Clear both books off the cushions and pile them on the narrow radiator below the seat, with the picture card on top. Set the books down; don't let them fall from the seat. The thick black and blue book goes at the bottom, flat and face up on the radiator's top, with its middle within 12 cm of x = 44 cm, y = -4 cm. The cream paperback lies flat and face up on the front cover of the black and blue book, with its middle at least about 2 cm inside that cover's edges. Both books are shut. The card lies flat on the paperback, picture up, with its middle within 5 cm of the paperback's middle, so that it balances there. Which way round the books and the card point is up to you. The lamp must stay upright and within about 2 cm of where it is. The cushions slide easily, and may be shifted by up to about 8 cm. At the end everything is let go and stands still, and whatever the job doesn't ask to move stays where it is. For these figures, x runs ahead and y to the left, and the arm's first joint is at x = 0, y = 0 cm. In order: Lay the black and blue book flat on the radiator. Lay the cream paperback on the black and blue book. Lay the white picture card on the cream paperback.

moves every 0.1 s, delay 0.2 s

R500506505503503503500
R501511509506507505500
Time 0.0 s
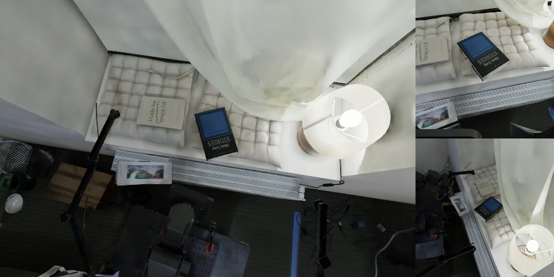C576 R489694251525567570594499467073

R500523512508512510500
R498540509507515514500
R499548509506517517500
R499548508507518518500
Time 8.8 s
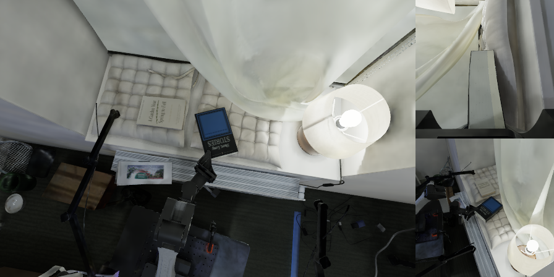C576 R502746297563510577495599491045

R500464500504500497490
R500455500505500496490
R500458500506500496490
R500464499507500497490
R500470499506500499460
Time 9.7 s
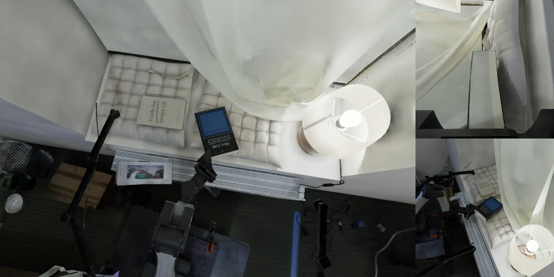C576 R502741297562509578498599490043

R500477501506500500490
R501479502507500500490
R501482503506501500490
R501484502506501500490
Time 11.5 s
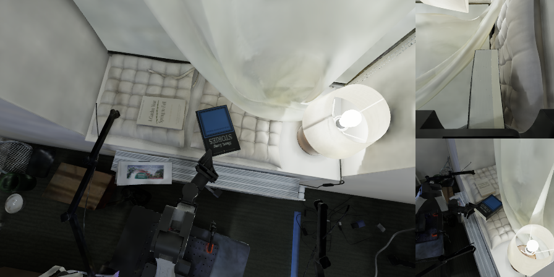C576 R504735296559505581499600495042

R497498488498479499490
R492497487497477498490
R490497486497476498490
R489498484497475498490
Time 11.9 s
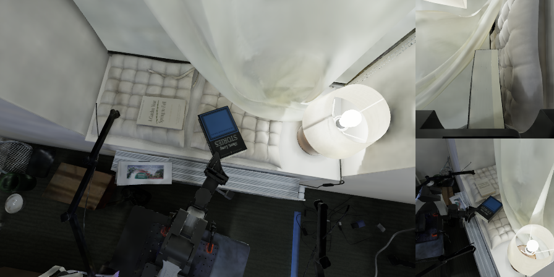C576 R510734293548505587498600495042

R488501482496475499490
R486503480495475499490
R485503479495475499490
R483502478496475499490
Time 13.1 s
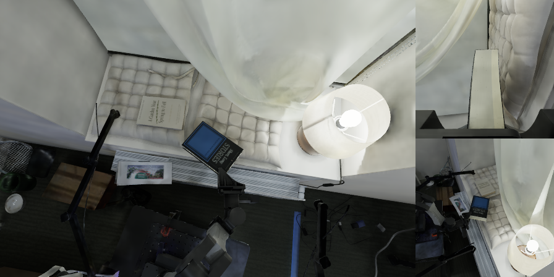C576 R512731276495510599499599490042

R484511466499474500490
R481520465500473501490
R478528464500473501490
R473538466501473503490
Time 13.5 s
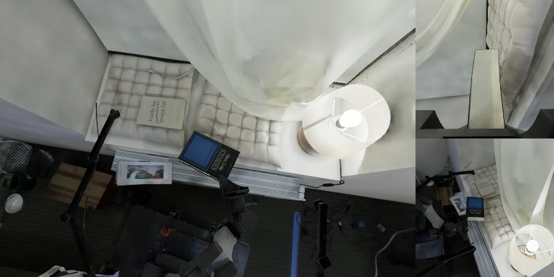C576 R512731268478512597501599488042

R469549466502475504490
R471545471502479506490
R470543472503481507490
R470539474504482508490
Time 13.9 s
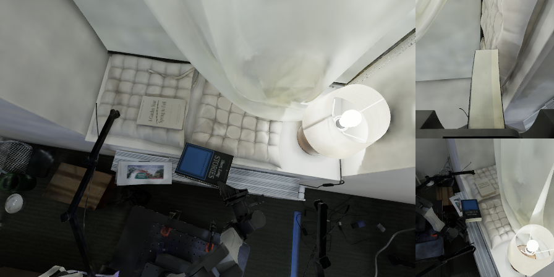C576 R509740263464515592504599486042

R474528477505484509490
R475520478505487509490
R477510480505488511490
R477506480504488512490
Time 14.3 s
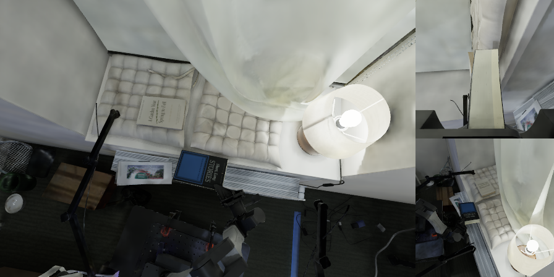C576 R507749261459516590509599486042

R476507480502488514490
R477507480502489514490
R479504482504490511490
R482498485504491510490
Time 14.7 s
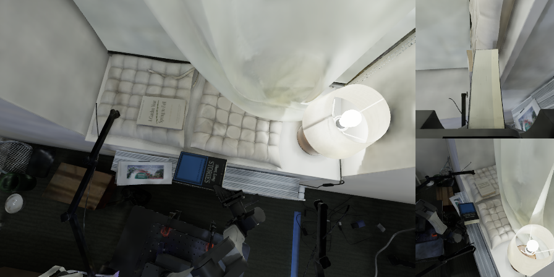C576 R506750260457516589508599486042

R480505486505490510490
R479515486505489510490
R479528488504489509490
R481532493505490506490
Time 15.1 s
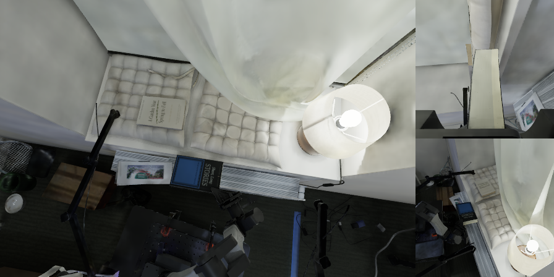C576 R503755257452512587501599487042

R485522497508490502490
R487520498508491503490
R487521498508491504490
R486515498509492504490
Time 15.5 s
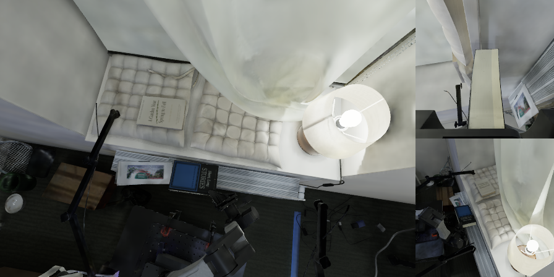C576 R501769255449515585499598482042

R489517500508492505490
R494518503508493505490
R496511504508493505490
R501511503509495505490
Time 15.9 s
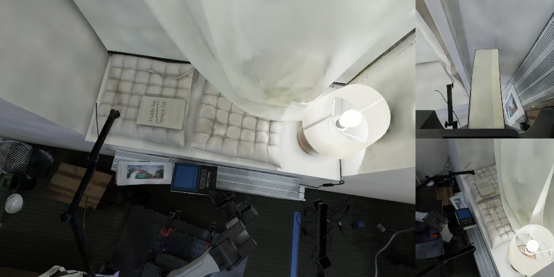C576 R502781256447516584501598482042

R506513504510496504490
R508511503510497505490
R510511502509499505490
R515512500508501506490
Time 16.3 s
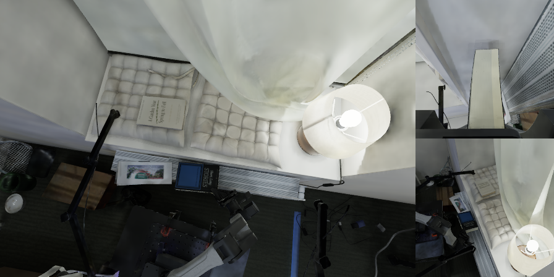C576 R506792259447517583505598484042

R511504498507500508490
R510503498504501510490
R509504499504500508490
R504500499503499509490
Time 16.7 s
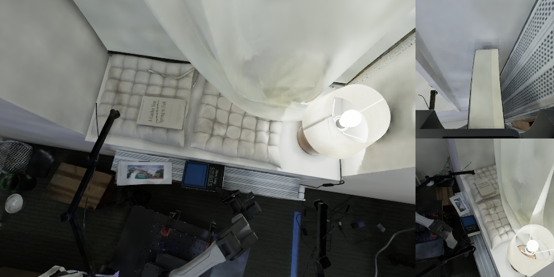C576 R512800260452516586510599488042

R500502497502498509490
R499506497502498508490
R498504498502498507490
R496507497501499506490
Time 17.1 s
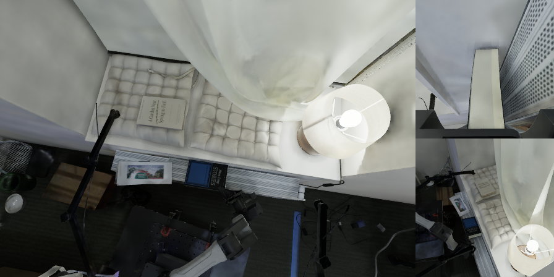C576 R515803261453513587507599489042

R495509497500499505490
R496512497499499505490
R495510498499499503490
R495512498
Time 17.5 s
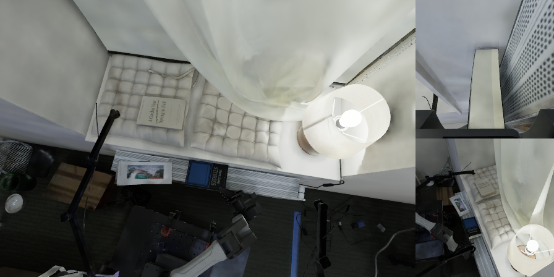C576 R515805261452510587505600491042

R494513498
R494515497
R494517497
R493518497
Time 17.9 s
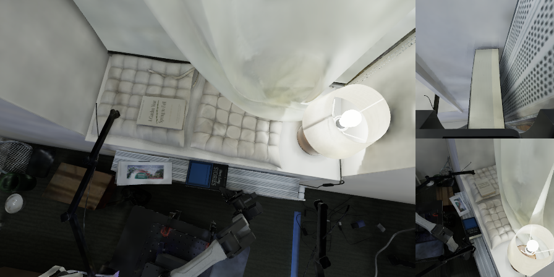C576 R515806261451508587503600492042

R493517497
R493516497497501501490
R493515498496501500490
R493514498496501500490
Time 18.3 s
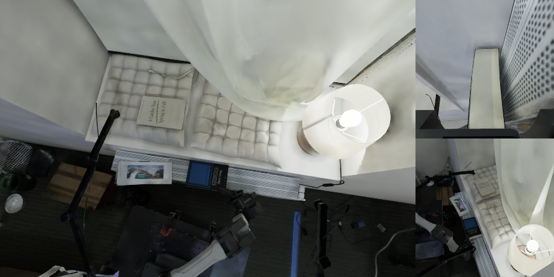C576 R516807261450507586503600494042

R493514498497502499490
R493513498498501498490
R493513498495502501490
R494512499495502501490
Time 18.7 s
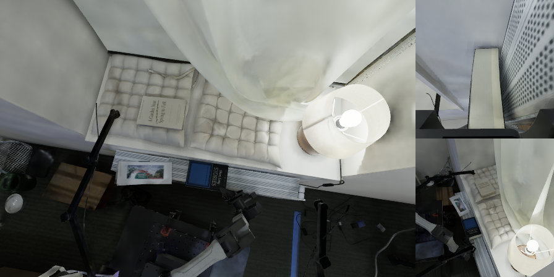C576 R515807260450506586503600495042

R496511500497502498490
R496511499497502498490
R497510499496502499490
R497510499496502499490
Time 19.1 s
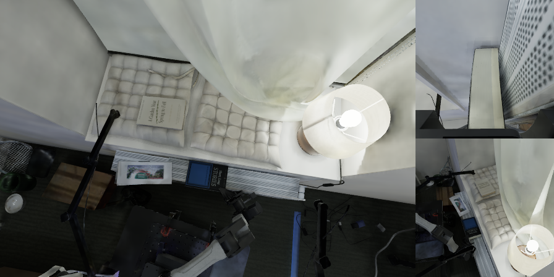C576 R515808260450506586501600494042

R498509500497502498490
R498508501498501497490
R499507501498501497490
R500507502499501497490
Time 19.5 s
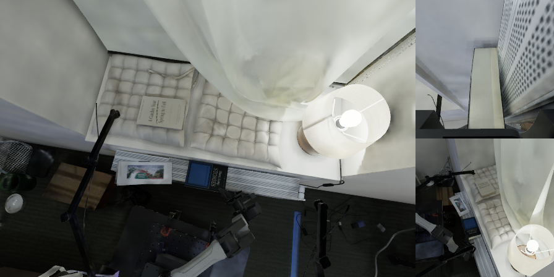C576 R514808259450506586499600493042

R501506503498501497490
R501506503498502498490
R501506503498502498490
R502505503497502499490
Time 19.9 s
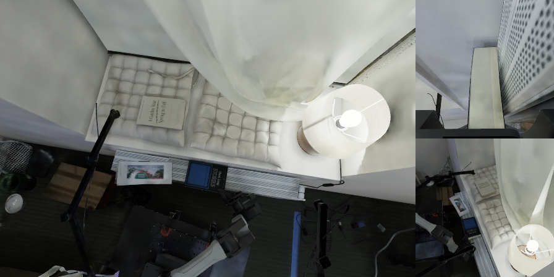C576 R514809259449505586500600494042

R502505503496502499490
R502505503497502498490
R503504504498502497490
R504504504498502497490
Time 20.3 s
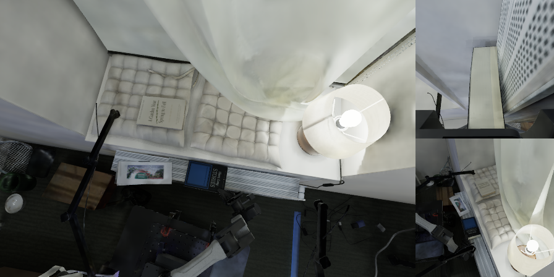C576 R513809258449505586499600494042

R504504504497502498490
R504504504498502498533
R504504504498502497533
R503503504498501498530
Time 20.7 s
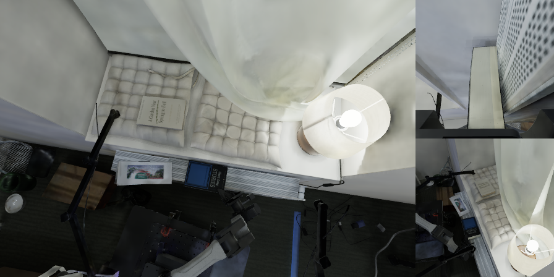C576 R513809258450506586500600493043

R500490499503498503509
R499484498506496504500
R498485497506496504500
R498485497505496505500
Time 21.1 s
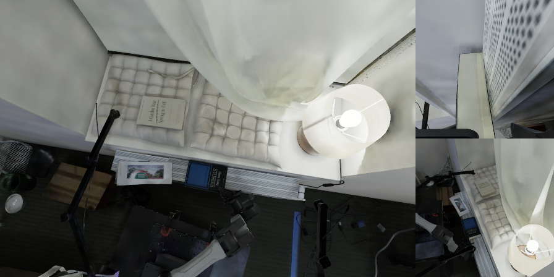C576 R515814260455515588506599487075

R504484496503498505500
R512485496500500503500
R520483496499502499500
R529482498501503493500
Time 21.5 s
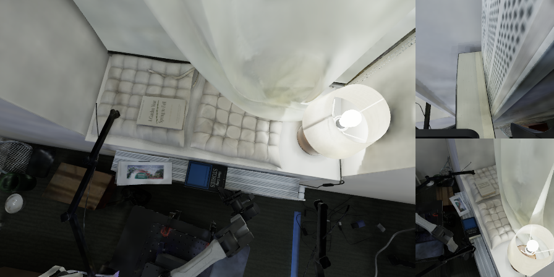C576 R513814259453516587498598481075

R537479498501504490500
R543475497500505490500
R550468497498505488500
R554460499497504487500
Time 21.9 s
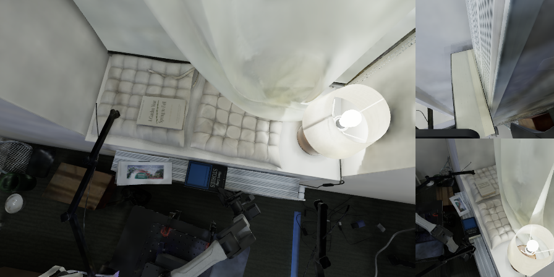C576 R515813257454523586495596471074

R553449504497502486500
R551441508497500485500
R541439513498499486500
R532441517499499488500
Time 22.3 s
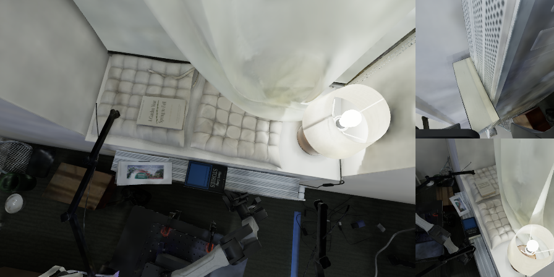C576 R523807254457539581498590456074

R514440522499498492500
R495439527497497497500
R478436535497497500500
R471432541497498502500
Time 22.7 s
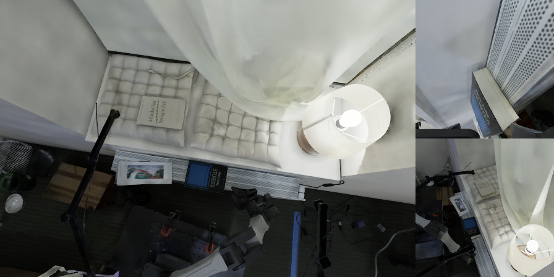C576 R529794258461551576511585448074

R470429542498500502500
R471428543498502501500
R470429542499503501500
R467431542499504502500
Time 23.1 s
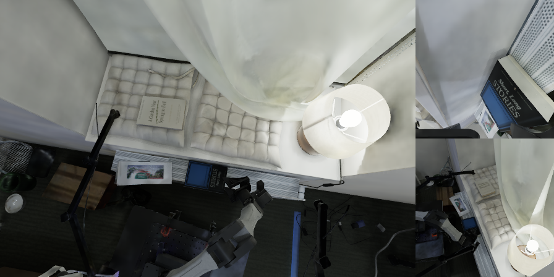C576 R517779269459560569516579441074

R464434542499505502500
R462435541499506502500
R460436541501506502500
R460437542502507502500
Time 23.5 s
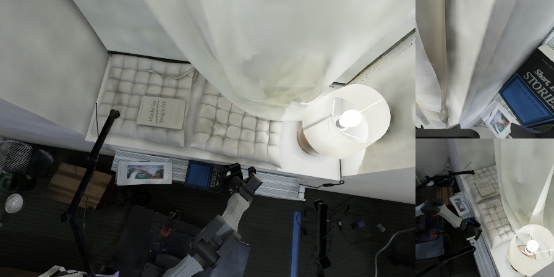C576 R505765282463566565518574436074

R459438541503508502500
R457439540503509502500
R455440539504509502500
R454440538505510502500
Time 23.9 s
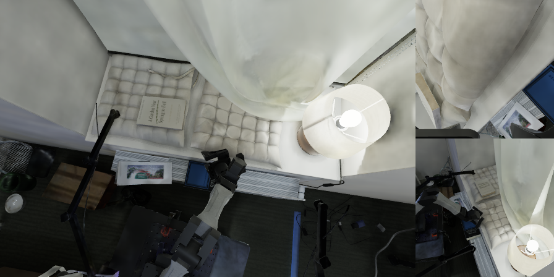C576 R491752295470569566519572433074

R454440537506510502500
R454438537507511502500
R454436539509511502500
R455432542512512501500
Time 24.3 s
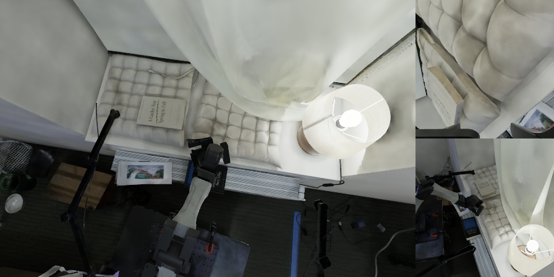C576 R475743305479571567517570431074

R461434542514511502500
R466437540514510503500
R477451536512508504500
R484463533511505504500
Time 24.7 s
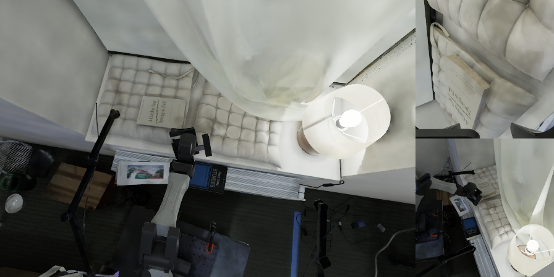C576 R460735315489569572513573433074

R491473524508502505500
R493484514505500506500
R493490507503498506500
R492489506503497506500
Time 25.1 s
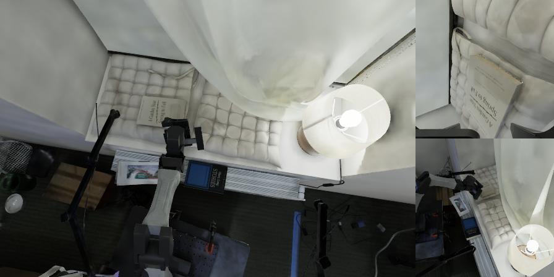C576 R459728323495564577510577437074

R491487505503496506500
R490487505504496506500
R491488504503496506500
R491490503503496505500
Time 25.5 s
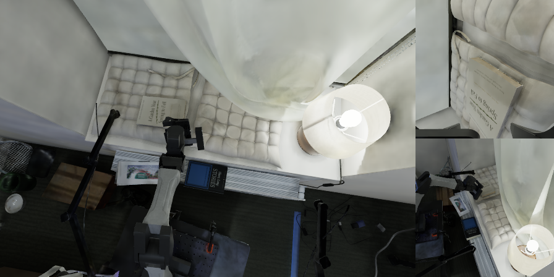C576 R459728323496563577509577437074

R493493502502496504500
R496497500501497502500
hold
hold
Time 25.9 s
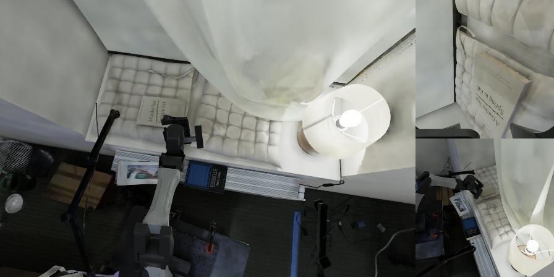C576 R457725324491561579508579439074

hold
R502501500
R502501500
R502500500
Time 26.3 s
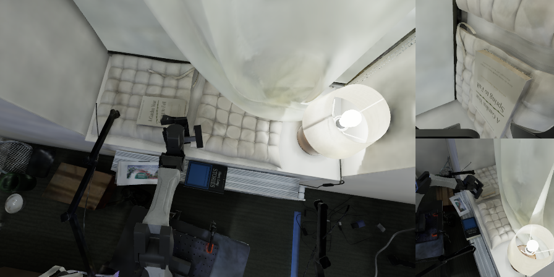C576 R456725324490561579508579440074

hold
R500502510
R499503521
R498506530
R495508533
R493511531
R491512527
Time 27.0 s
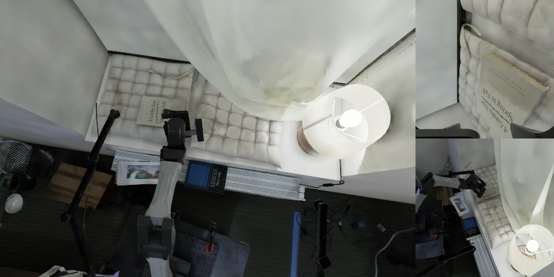C576 R457726334490560579508580440074

R492516520
R494521515
R496523507
R496523502497502500500
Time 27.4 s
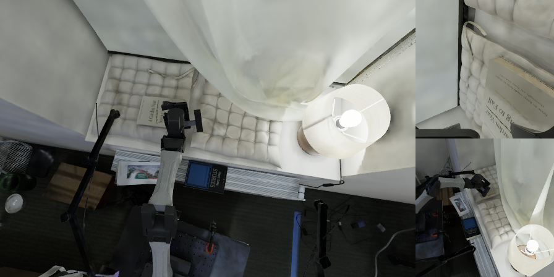C576 R455730342489559580509580441074

R497529496495502499500
R498537492492502498500
R498540490491501498500
R494541482490500499500
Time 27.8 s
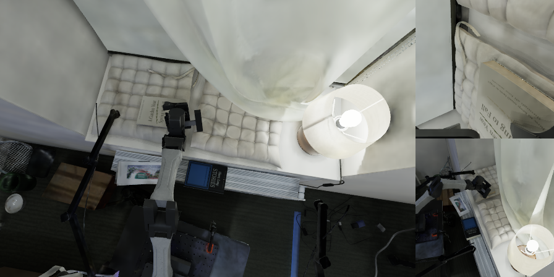C576 R455735343490560579508580440074

R490541475489499499500
R489540464489499499500
R488538454488499499500
R486537446487499499500
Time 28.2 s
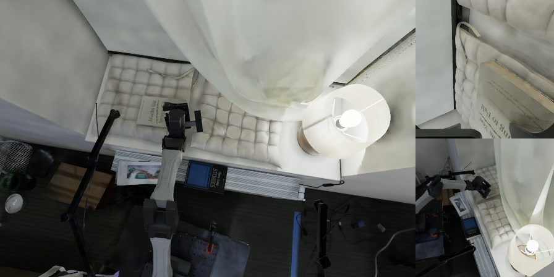C576 R455735342490558581508581442072

R486537445487499499500
R486536445488499499500
R486534445488499499500
R486532445488499499500
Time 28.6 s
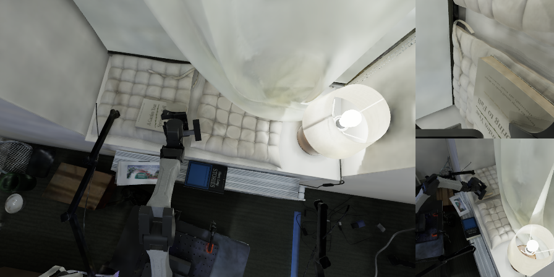C576 R454735331490559580508581442071

R486531445488498499500
R487528451489498499500
R489527457490498499500
R492502476497500499500
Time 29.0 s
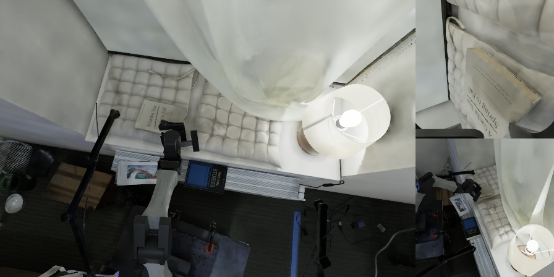C576 R451738320490562578508579439072

R497462497506501499500
R506443499513500501500
R512439492517499502500
R519452478518497504500
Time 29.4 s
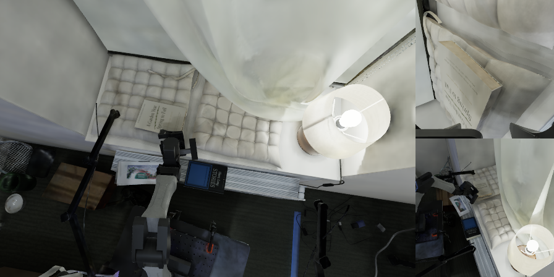C576 R450740315489564576508577437072

R527473465515495505500
R529493458511494506500
R524502456511492505500
R516504458511491504500
